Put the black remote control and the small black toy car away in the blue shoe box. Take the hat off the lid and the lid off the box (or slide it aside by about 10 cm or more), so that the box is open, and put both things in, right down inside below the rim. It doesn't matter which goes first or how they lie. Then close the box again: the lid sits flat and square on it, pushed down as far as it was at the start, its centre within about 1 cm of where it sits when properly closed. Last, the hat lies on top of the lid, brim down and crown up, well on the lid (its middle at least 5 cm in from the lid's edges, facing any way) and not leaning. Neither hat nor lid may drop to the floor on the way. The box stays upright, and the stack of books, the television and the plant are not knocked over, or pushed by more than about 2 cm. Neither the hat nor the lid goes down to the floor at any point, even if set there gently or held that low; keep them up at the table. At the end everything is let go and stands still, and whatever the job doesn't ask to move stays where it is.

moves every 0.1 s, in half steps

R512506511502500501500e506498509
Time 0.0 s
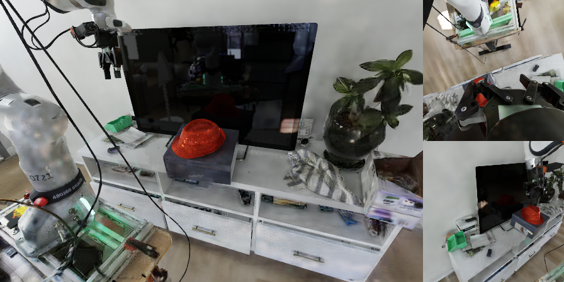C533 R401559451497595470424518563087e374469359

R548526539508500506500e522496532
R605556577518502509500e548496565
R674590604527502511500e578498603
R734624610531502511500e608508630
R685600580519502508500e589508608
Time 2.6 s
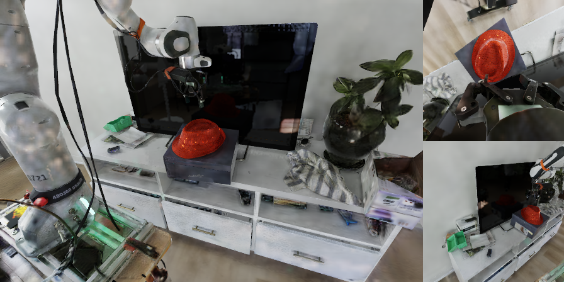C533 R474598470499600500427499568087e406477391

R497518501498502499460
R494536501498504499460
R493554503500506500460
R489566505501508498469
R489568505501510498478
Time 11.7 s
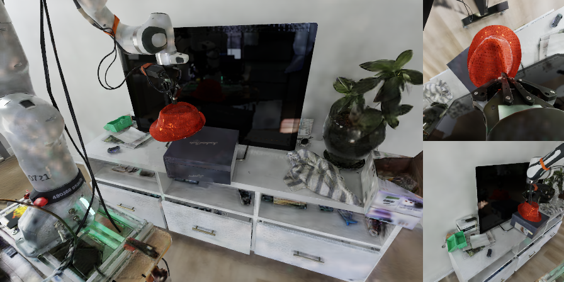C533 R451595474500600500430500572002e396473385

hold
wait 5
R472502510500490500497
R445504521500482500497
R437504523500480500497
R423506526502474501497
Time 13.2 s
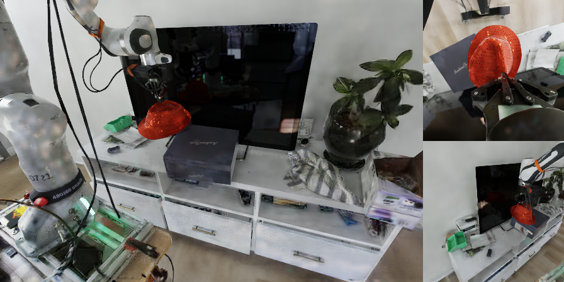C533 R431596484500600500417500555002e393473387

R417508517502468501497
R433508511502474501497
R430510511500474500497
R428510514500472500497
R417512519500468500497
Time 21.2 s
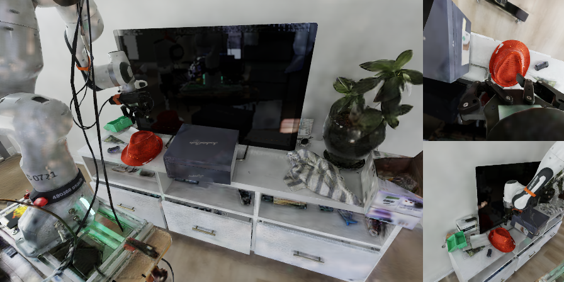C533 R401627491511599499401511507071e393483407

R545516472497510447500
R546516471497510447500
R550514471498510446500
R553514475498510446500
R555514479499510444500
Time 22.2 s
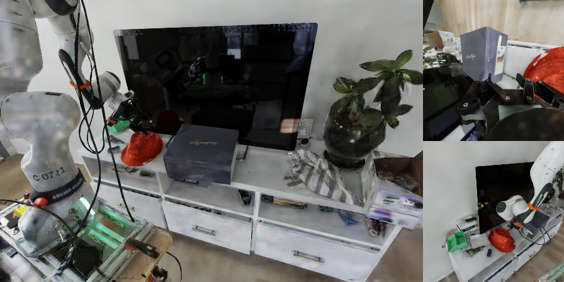C533 R418632477570571487431571514071e381489416

R554516495500506442500
R552516498499504444500
R540514505502502458500
R535512509502500461500
R534508511503500463500
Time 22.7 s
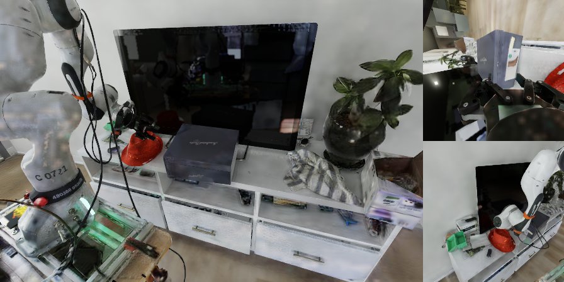C533 R425634473586549482453587513071e375499425

R532504509503500466500
R527506511503498471500
R524504511503498473500
R524504511503498473500
R524504511502498475500
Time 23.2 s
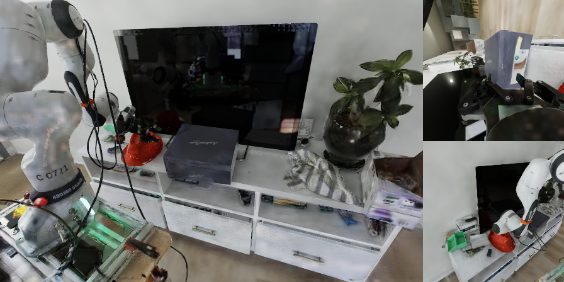C533 R429635471591535479467594513071e372505429

R523504513502498475500
R516504516503496481500
R512502518504496486500
R507500519504494491500
R507496519504494493500
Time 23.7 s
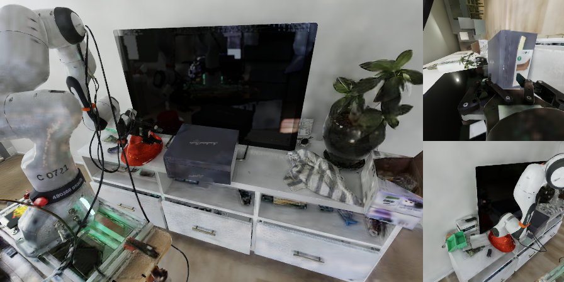C533 R431636471593529478474596513071e370510432

R507494519504494493500
R505494518504494493500
R504498512503496495500
R502500508
R502502504
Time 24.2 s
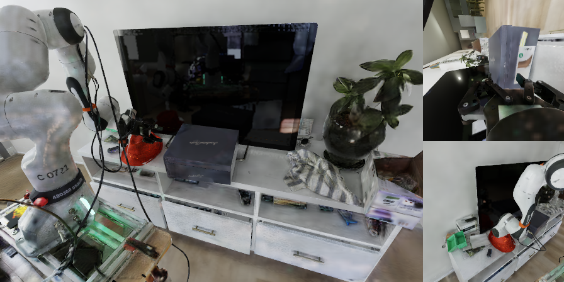C533 R431635473594527481476596514071e369510432

hold
hold
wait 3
R517520497
R531536494
R539548492
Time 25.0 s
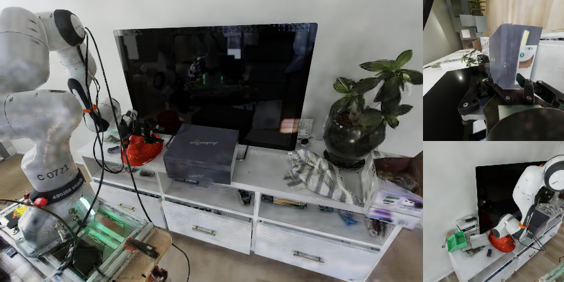C533 R434636472595525481478596514071e369512433

R531546494
R529542496
R528534497
R526528501501502506500
R526524498501502506500
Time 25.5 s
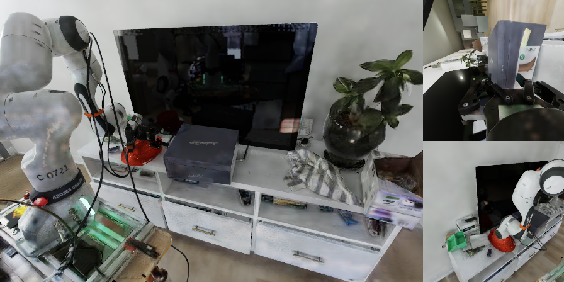C533 R439641471595523481479597513071e370516435

R523522498500502507500
R521520497502500508500
R521518497502500508500
R519516496502500508500
R519514493501500506500
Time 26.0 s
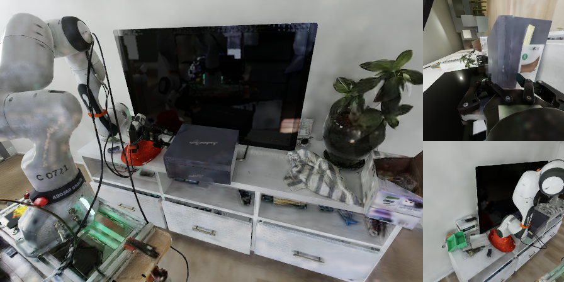C533 R443642471595523481479597514071e372517436

R514514493501500506500
R507514493500500507500
R503516495502500508500
R502514494502500508500
R502514494502500508500
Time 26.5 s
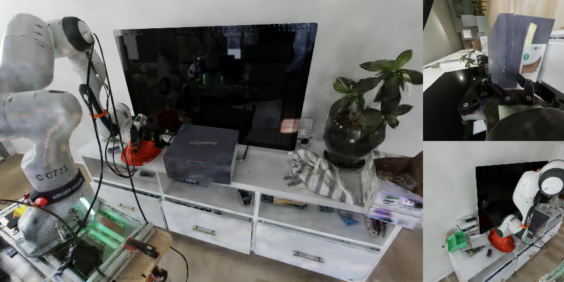C533 R444642471595523481479597514071e372517436

R502512494502500508500
R503510492501502506460
R500504493499502504460
R499502494501500503460
R498498496500500500460
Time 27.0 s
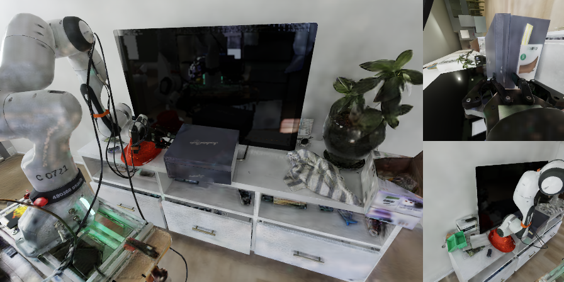C533 R445644471595526481476596514051e373517436

R498498496500500500460
R498498496500500500460
R498498496500500500460
R498498496
R498498496
hold
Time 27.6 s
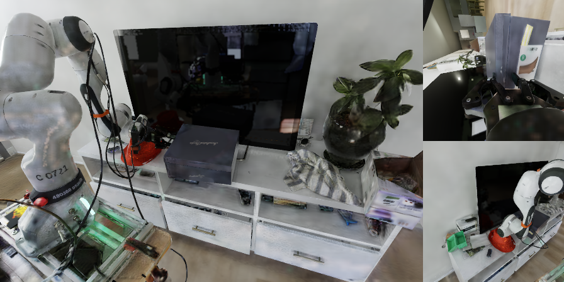C533 R445644470595526481476596514050e373517436

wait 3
R501496503
R501496503
R501498503
R501498503
hold
hold
R499488502501500503490
R500478500
R501468498501500506490
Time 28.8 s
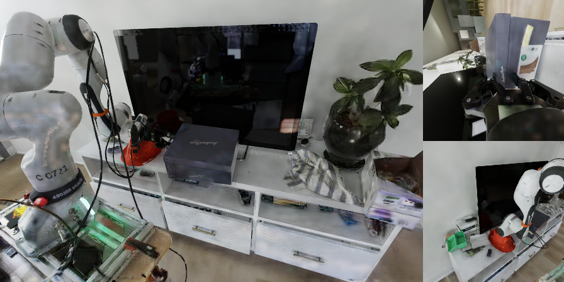C533 R444643470594527481476596515050e374515435

R503460495500500507490
R504458493499498509490
R506456492499498509490
R507452490497496512490
R508450491497496515490
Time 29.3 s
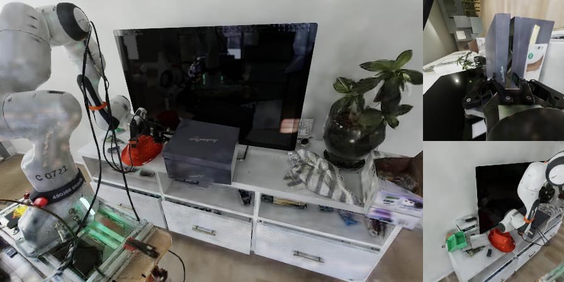C533 R445636470593532481471594518050e376507431

R509446489499496516490
R512444489499496519490
R523452487499496516490
R535462483497496515490
R548476482497496512490
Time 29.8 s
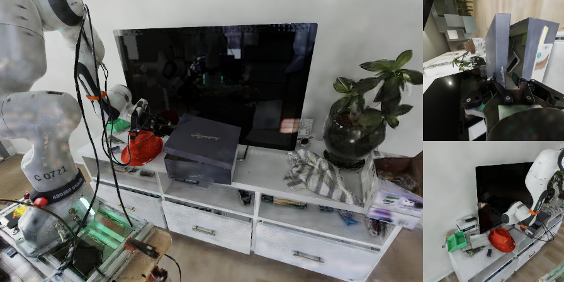C533 R448628468590541482462591519050e381497423

R554488481496496509490
R561496481497496508490
R567502482496496507490
R574504482497496505490
R579504483497498505490
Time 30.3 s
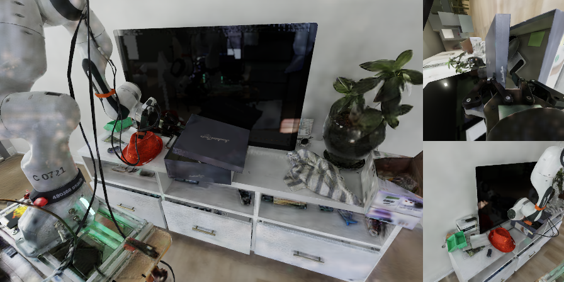C533 R460628465588545483458589520050e387494421

R580504484497498505490
R582506485497498505490
R581506487497496505490
R575506488495496504490
R558506493496496502490
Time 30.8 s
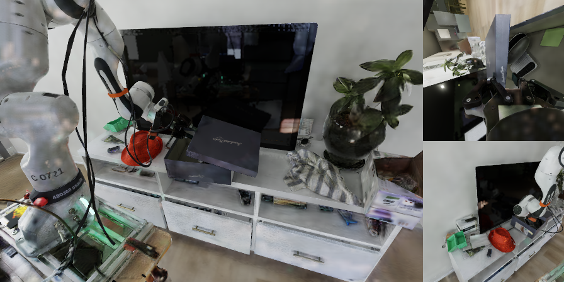C533 R474629461586548484455587521050e393494420

R543512500
R533518505495496497490
R523526508494498494490
R518532512494498491490
R516530513494498491490
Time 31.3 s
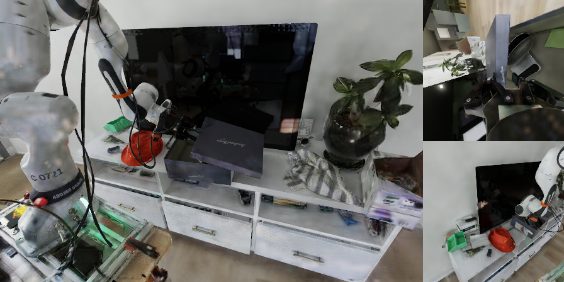C533 R477631459586548484455587519050e394495421

R514530514495498489490
R513528513496500488490
R510526514496500488490
R510524514496500488490
R509526516496500488490
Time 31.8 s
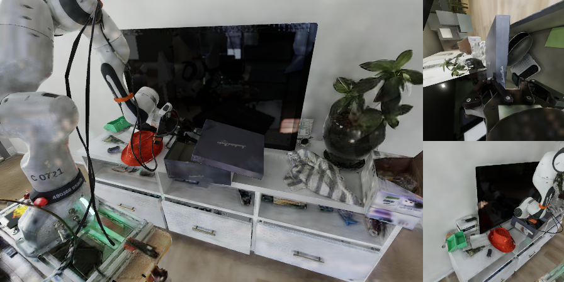C533 R477634460587546483457589519050e394499424

R507526514496500488490
R507524514497500491490
R508520513496498492490
R507516512497500493490
R507514512497500493490
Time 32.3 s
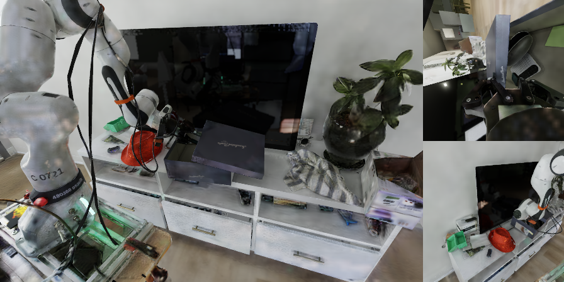C533 R477635460588543483459590518050e393501426

R507514512497500493490
R507514512497500493490
R505512511
R503508509
R503502507
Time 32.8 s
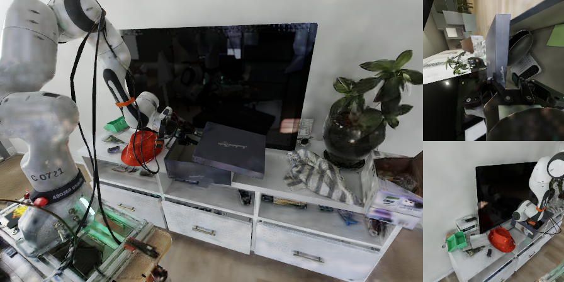C533 R478637461590540483462591516050e393504428

R501500506
R502500504
hold
hold
hold
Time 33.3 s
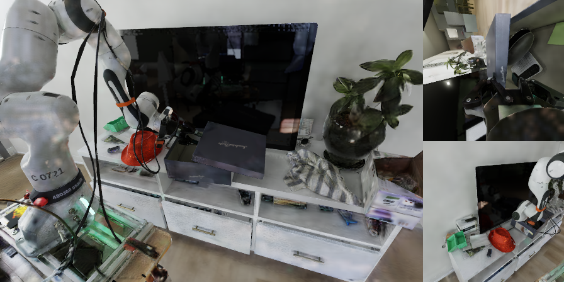C533 R478637461590540482463591517050e392504429

hold
hold
R497500501501500503517
R497500501501500503517
R497500501501500503517
R499500497499500502511
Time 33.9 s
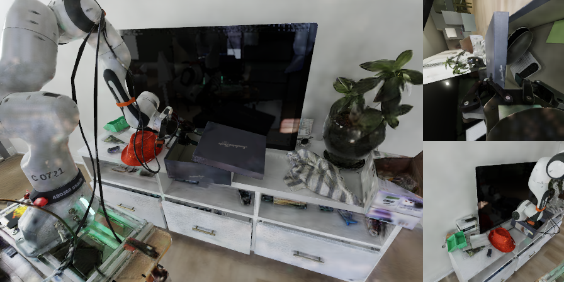C533 R478637462590541483462591517066e392504429

R500498493
R500498493
R500498493
R500498493
R500498493
R500498493
R500498493
R501496496
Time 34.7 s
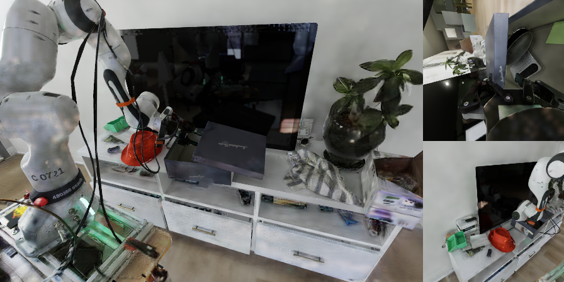C533 R478638462590541483462591517067e392504429

R492494497
R484490499
R471462500501500503500
R461434501
R432412508506504509500
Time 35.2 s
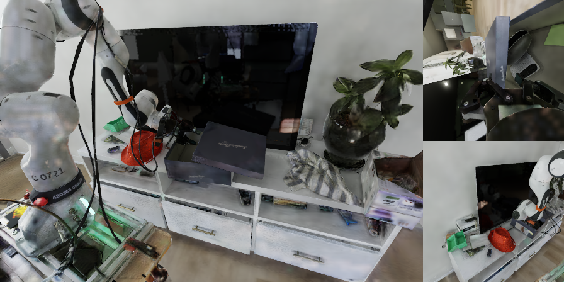C533 R476635462589543482460590517067e391501426

R408398511510508514500
R394420516515514517500
R390444518516516520500
R399468514516518520500
R406484514514518519500
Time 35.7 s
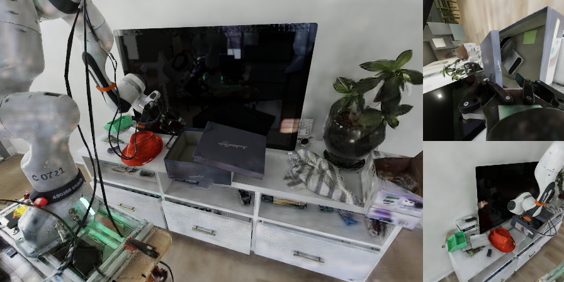C533 R457624466580556479451582531067e388489416

R408492516516520520500
R412496516514518519500
R411496522516518520500
R409498528517518521500
R410498531517518521500
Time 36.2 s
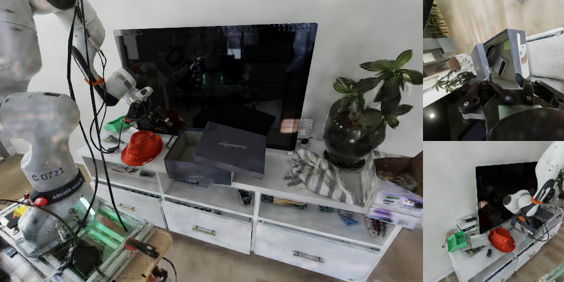C533 R440625469568569475445571545067e387486412

R409500536517518521500
R408502537519518522500
R407506539519518522500
R435504529514514514500
R435504529513514513500
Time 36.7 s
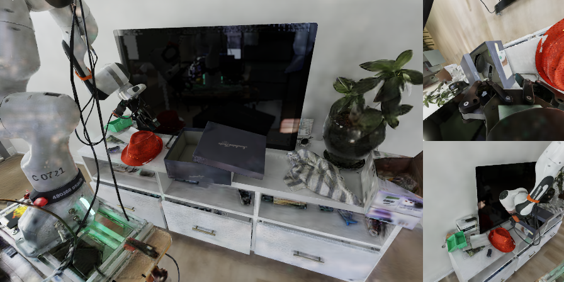C533 R424625474555580475442558557067e385485410

R428508529514516514500
R415510534518518517500
R432508529516516513500
R430508530516516513500
R425510529514518514500
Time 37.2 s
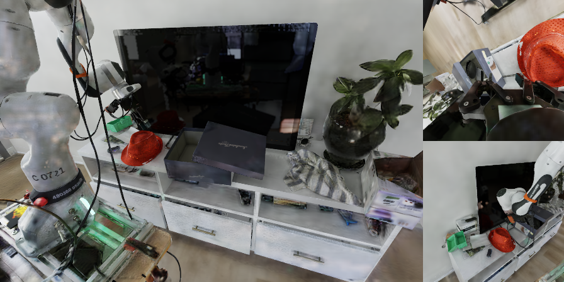C533 R411627478544587478441547566067e384484410

R413512533516520516500
R432510527514518512500
R430512530514518512500
R424514531514520514500
R412516535515522517500
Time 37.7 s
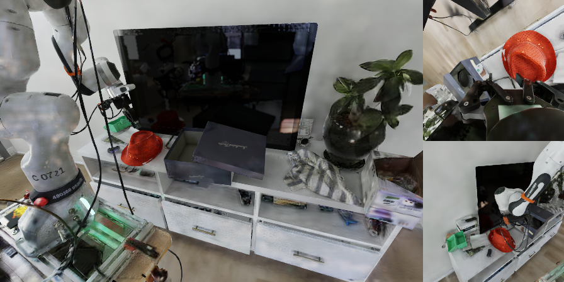C533 R396629482532593482443534575067e383484410

R431514528511518512500
R428516529513518513500
R422520530513518516500
R410524534515520517500
R430524526510518514500
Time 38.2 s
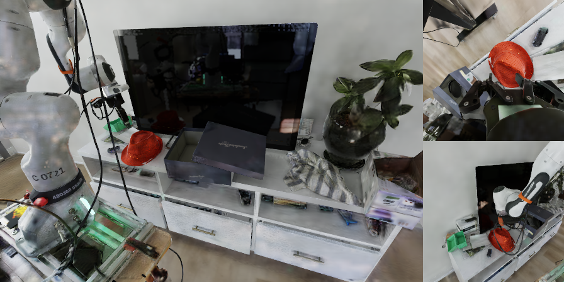C533 R382630487521597488447521582067e382485410

R426526525510518514500
R421528529512520515500
R408532533512522518500
R427528526508518513500
R427538526507518512500
